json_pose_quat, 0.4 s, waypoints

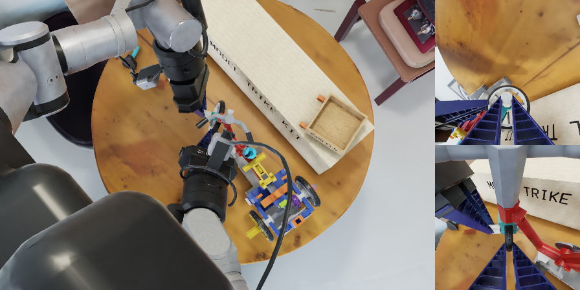R 306 132 125, 63 55 -54, 51 -83 -25, 12. L 321 185 124, -15 -39 -91, 75 55 -36, 15. Camera 166 -33 1312, 11 12 -99, 74 -67 0
{"right": {"position": [0.306, 0.132, 0.125], "rotation": [0.232, -0.860, -0.182, -0.417], "gripper": 0.012}, "left": {"position": [0.321, 0.185, 0.124], "rotation": [0.016, 0.421, 0.881, -0.213], "gripper": 0.015}}

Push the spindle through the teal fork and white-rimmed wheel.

{"right": {"position": [0.305, 0.133, 0.125], "rotation": [0.233, -0.859, -0.183, -0.417], "gripper": 0.025}, "left": {"position": [0.322, 0.183, 0.123], "rotation": [0.017, 0.422, 0.881, -0.213], "gripper": 0.000}}
